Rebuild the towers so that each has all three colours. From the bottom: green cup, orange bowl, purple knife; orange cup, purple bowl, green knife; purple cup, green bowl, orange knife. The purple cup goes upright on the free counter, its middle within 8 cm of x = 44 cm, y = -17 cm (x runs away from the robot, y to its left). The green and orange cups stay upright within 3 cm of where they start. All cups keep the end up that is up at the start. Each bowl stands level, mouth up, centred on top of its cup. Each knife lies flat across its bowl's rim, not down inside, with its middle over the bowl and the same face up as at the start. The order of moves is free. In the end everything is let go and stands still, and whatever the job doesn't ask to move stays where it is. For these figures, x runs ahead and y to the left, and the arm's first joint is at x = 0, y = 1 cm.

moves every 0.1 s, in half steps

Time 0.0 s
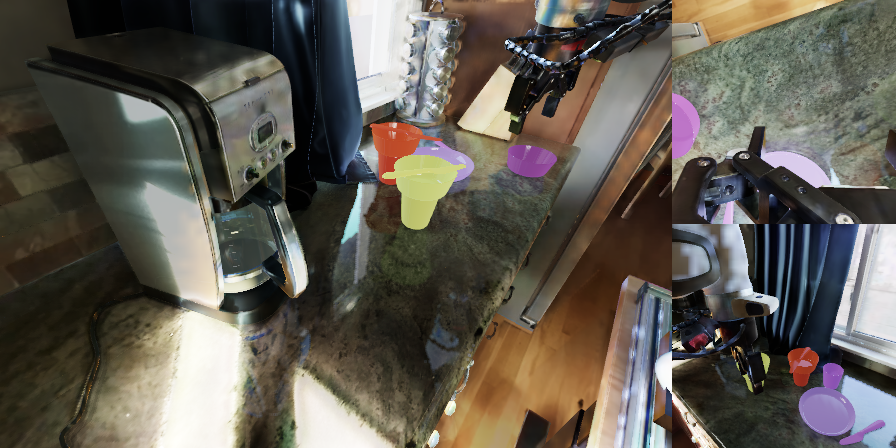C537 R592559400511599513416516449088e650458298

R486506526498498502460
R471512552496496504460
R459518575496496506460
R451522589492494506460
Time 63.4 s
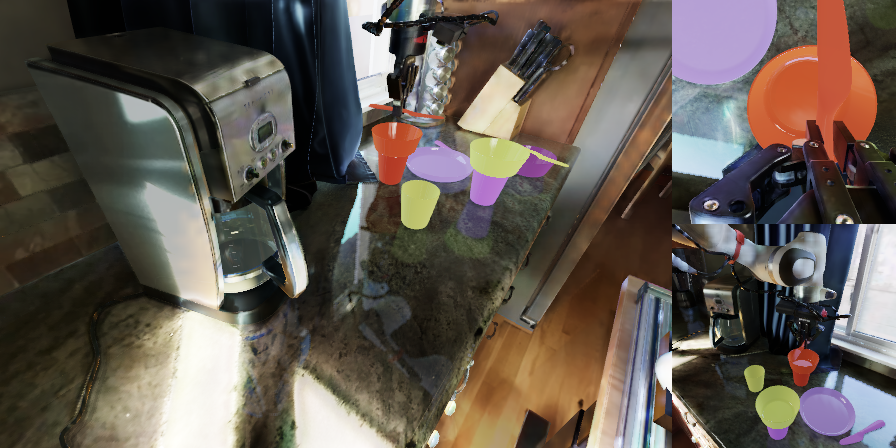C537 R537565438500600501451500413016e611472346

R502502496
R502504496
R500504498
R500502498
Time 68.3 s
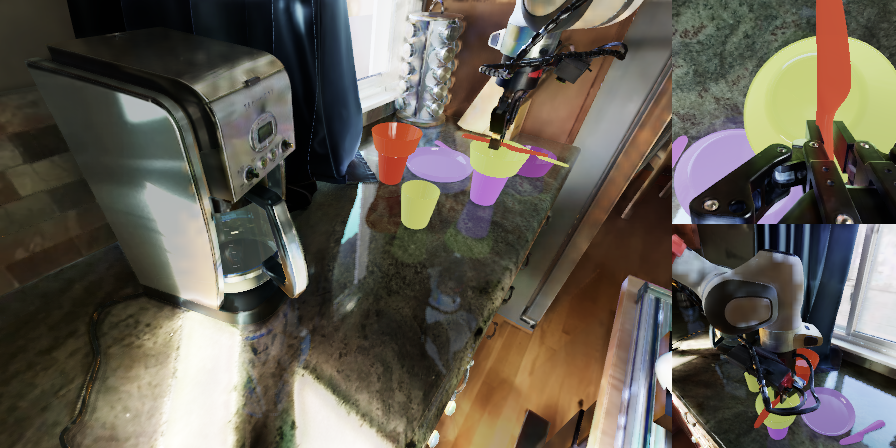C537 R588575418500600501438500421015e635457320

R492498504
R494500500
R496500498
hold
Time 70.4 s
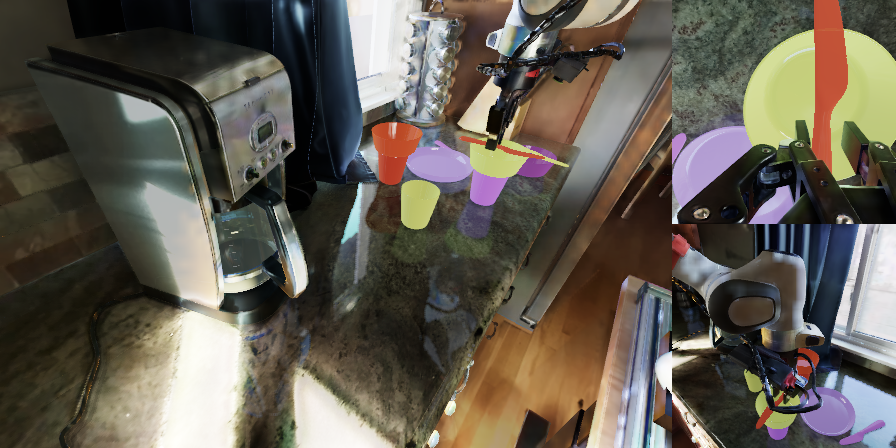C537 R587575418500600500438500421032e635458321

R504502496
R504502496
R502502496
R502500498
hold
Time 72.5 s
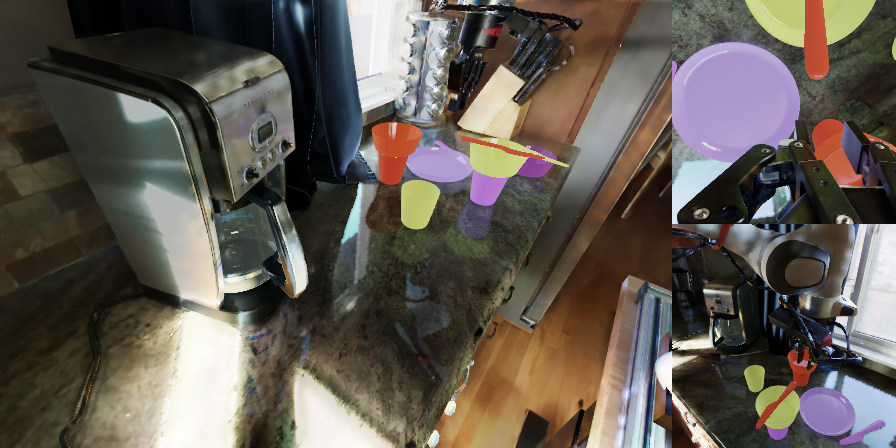C537 R567561436488599493432487428032e625463337

R429510559484508506500
R435514555486508504500
R441516547486506504500
R445514541486506504500
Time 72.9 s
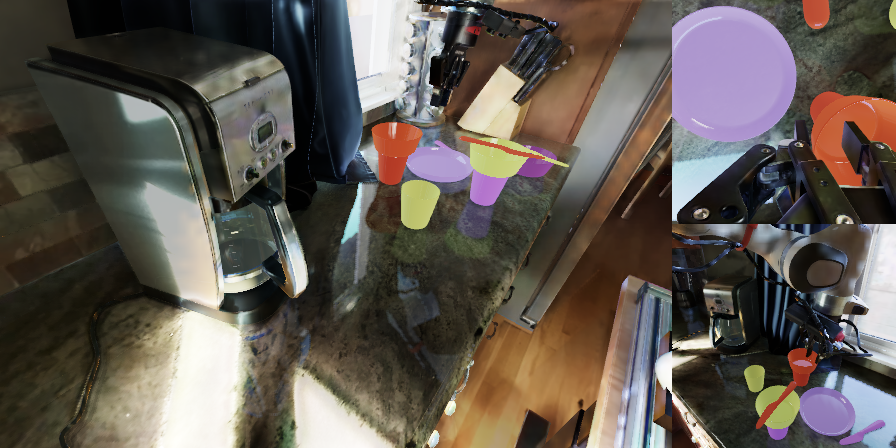C537 R560561444485598490430482430032e620468345

R450514535488506504500
R456514531488506502500
R462512524490504502500
R466512520490504502500
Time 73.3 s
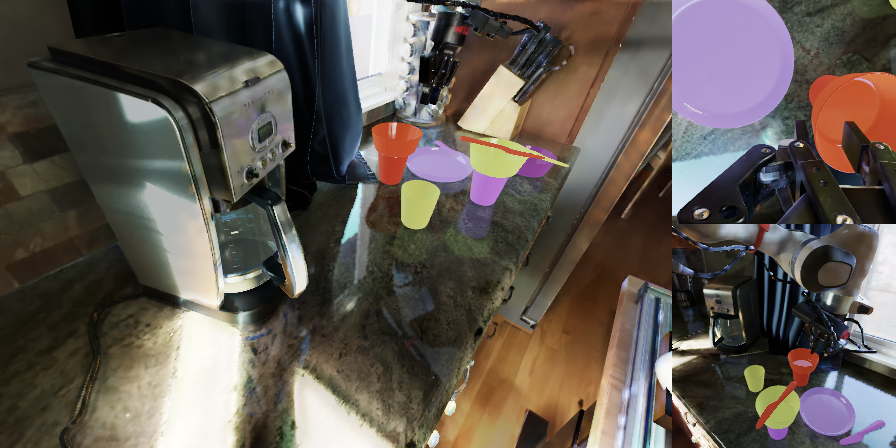C537 R555562448484598489430481432032e617471349

R470512516490504502500
R470512514490504502500
R472514514490504504500
R474514510490504502500
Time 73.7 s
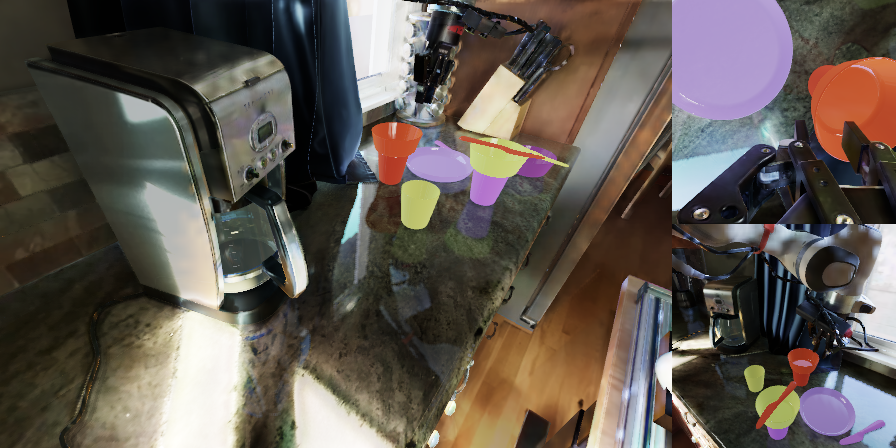C537 R553562450483598488429480432032e616473352

R480514506490502502500
R484512504490502502500
R486512500490502502500
R486512500490502502500
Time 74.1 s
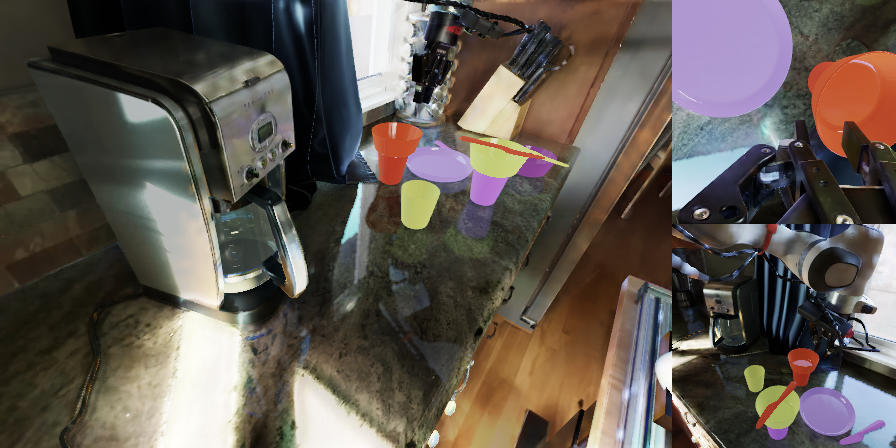C537 R552562450483598487429479433032e615475353

R486512498490502502500
R488510500494502500500
R492508502
R496504502
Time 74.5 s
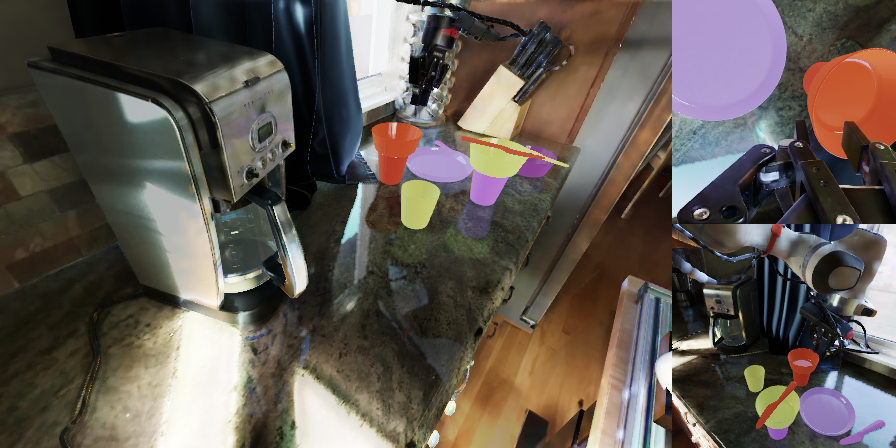C537 R551564451482597484429476434032e615476355

hold
hold
R502496498
R502498498
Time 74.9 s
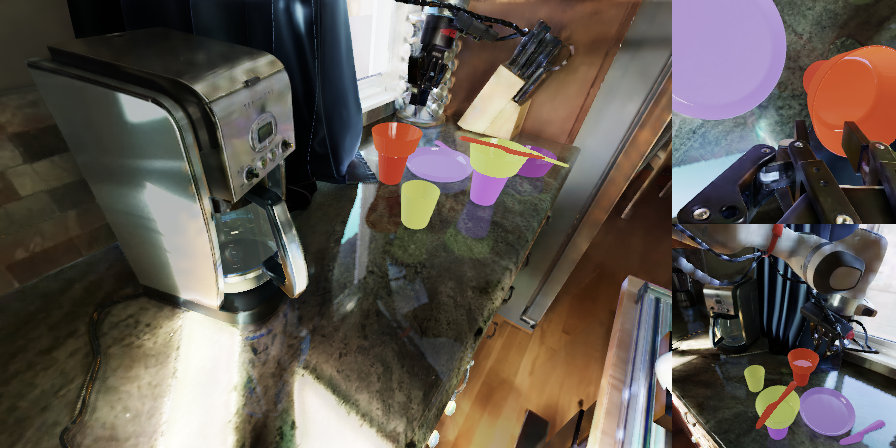C537 R550564451482597484429476434032e614477355

R502498496
R502500496
R502500496
R502500496
R502500496
R502500496
R502500496
R502500496
R502500496
R502500496
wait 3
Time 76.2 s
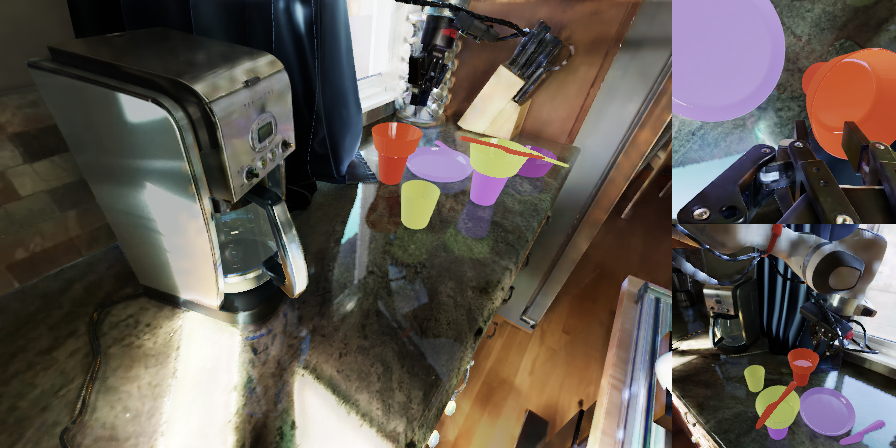C537 R551563450482597484429476434032e615476355

hold
hold
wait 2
R494530498
R490558494
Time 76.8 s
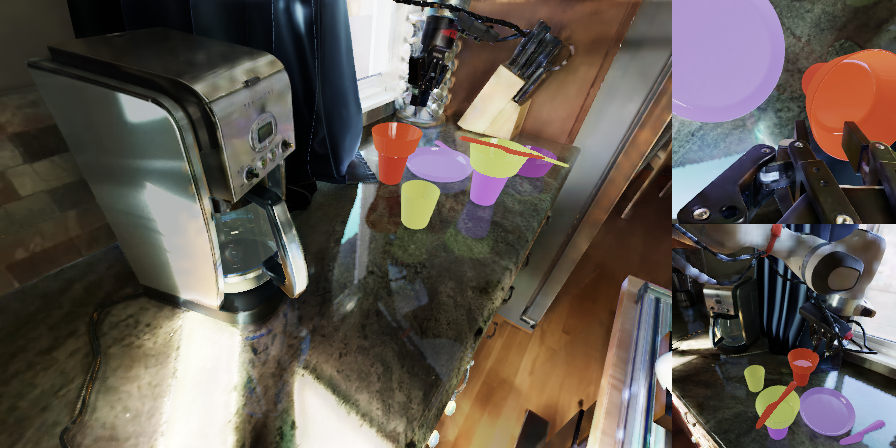C537 R550564450482597484429476434032e615476355

R484584488
R486574492
R486570494
R486564498
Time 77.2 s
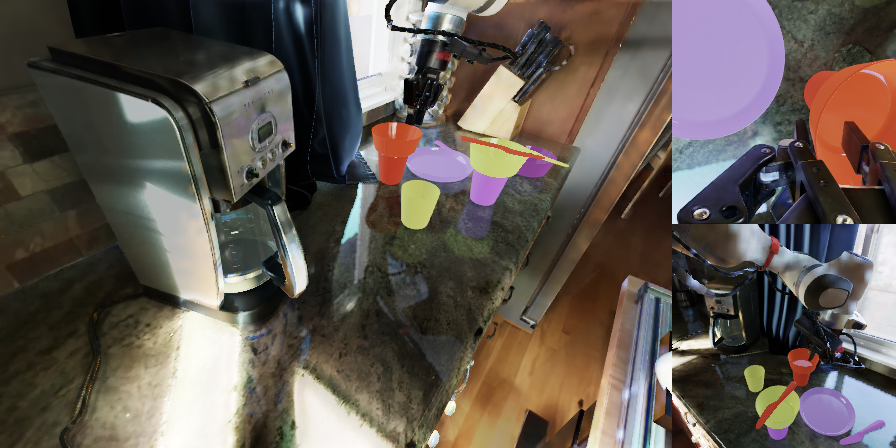C537 R549575447483597484428477434032e613477355

R490546502
R490532506
R492518508
R492510510
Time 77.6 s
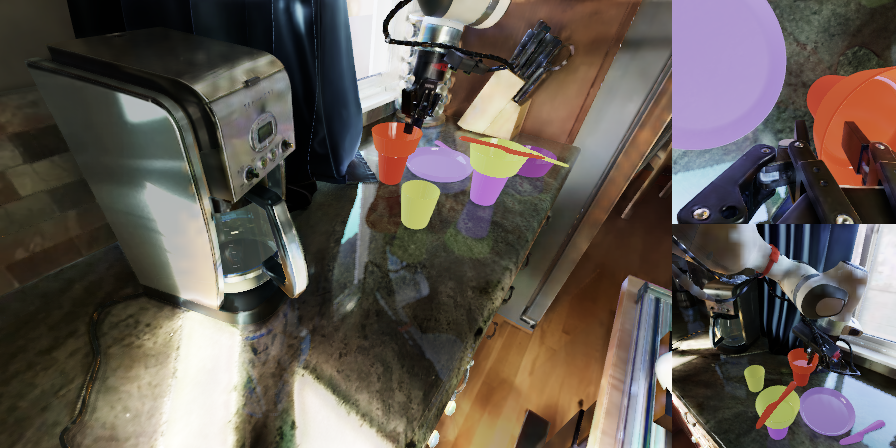C537 R548579446483597484428477434032e613478356

R492508510
R492508510
R492508510498498504468
R494508508498498502468
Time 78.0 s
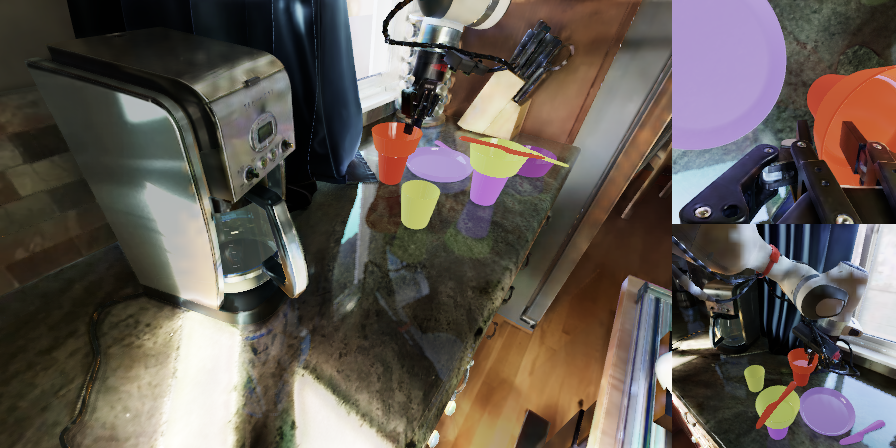C537 R548580446483597484428477435025e613478356

R494506508500498502471
R496504510500498502480
R496500508500498502490
R498498506
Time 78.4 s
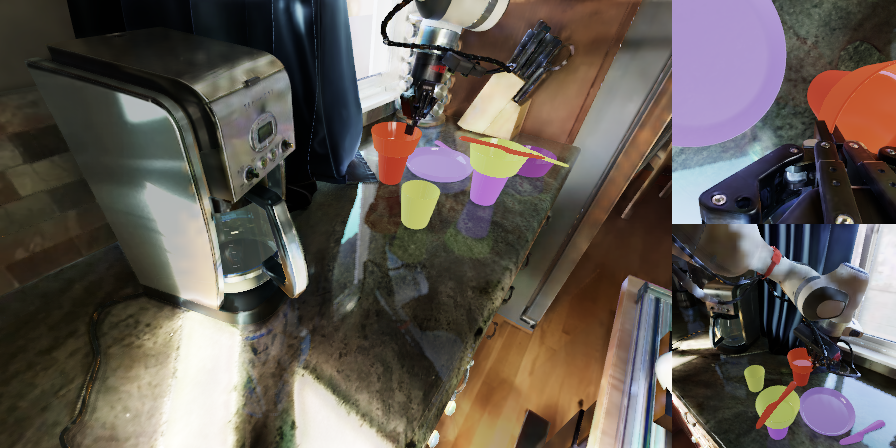C537 R547580447482597484429476434003e612479357

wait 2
R504500498
R504500496
R504500496
R504500496
R504484496
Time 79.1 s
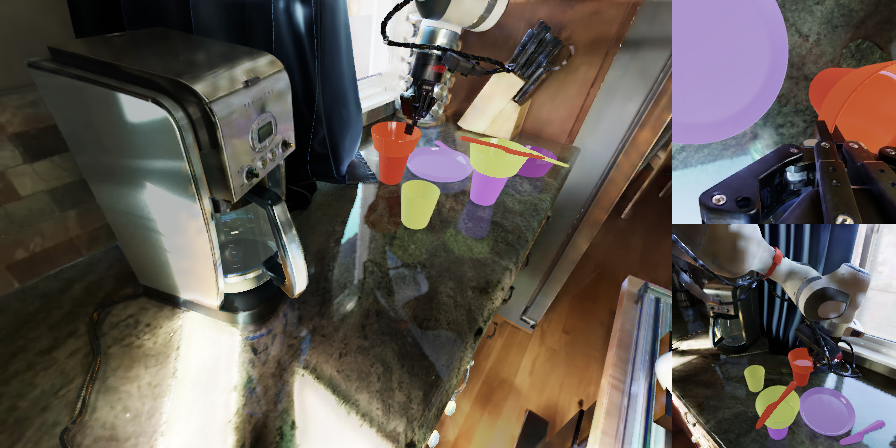C537 R547581448482597484429476434003e612479357

R502470496
R502434498
R500404498
R502416496
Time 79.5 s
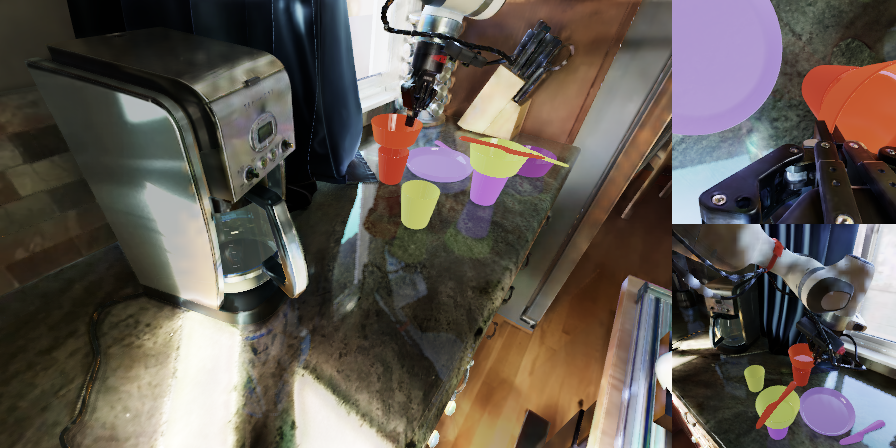C537 R547574448481597483430475433003e613478357

R506440494
R508470494
R508490494
R506496494
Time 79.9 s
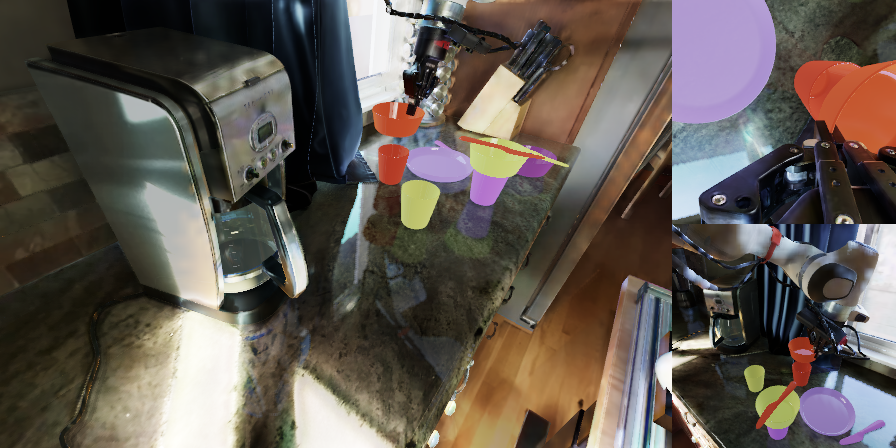C537 R547569448481597483430475433003e613477356

R506496494
R506496494
R506496494
R506494494
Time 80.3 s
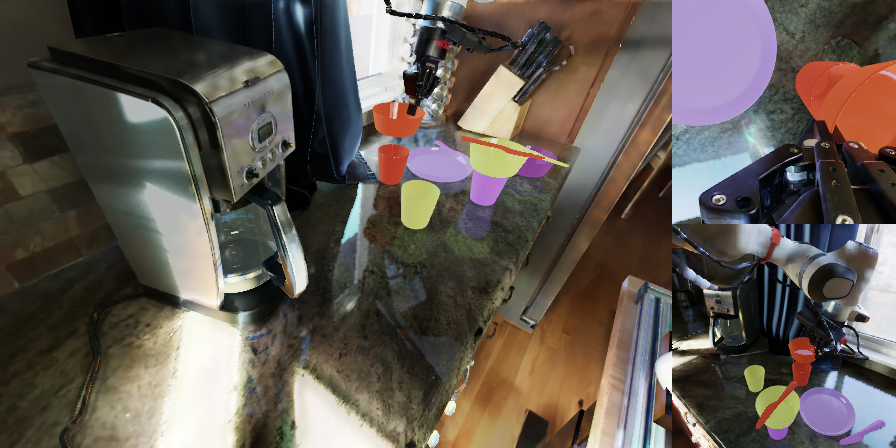C537 R547568448482597484429475434003e614477355

R504496494
R502496494
R500498494
hold
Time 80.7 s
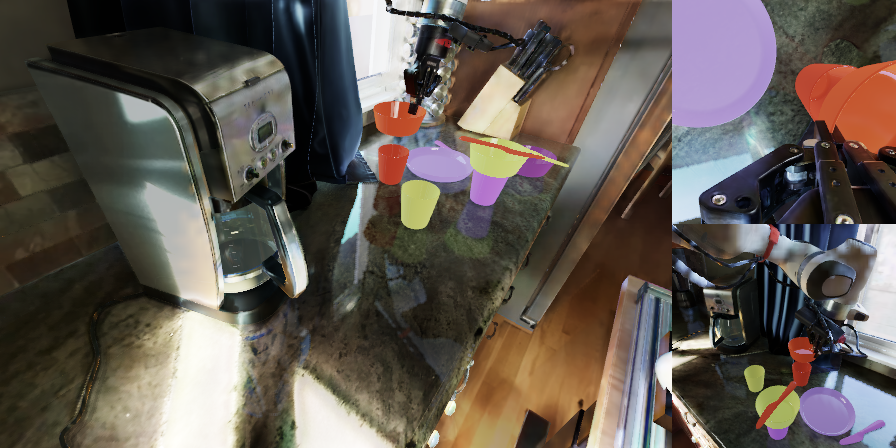C537 R548568447482597484429476434003e614476355

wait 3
R500502504
R500502504
R500502504
R500502504
R500502504
R500502504
R500502504
R500502504
R500502504
R504498474
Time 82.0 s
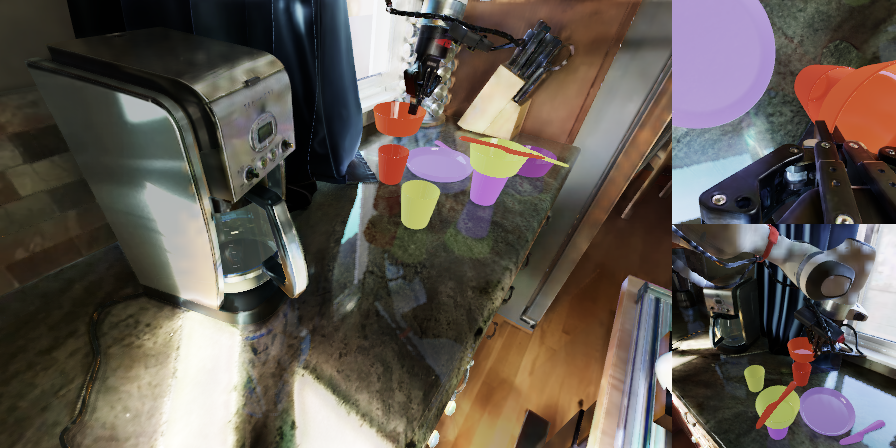C537 R548568447482597484429476434003e614476354

R509496444
R511492424
R513488404
R515484394
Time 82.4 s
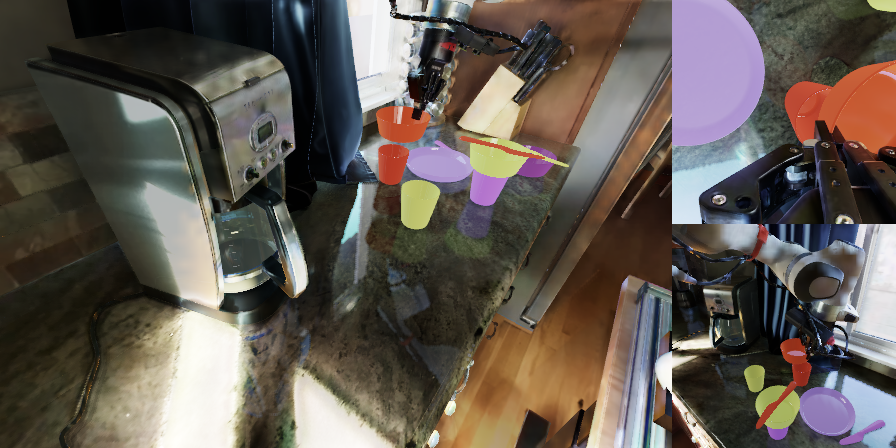C537 R549568441483597484429476434003e616472350

R515486396
R517490392
R517492390500502500498
R515494398
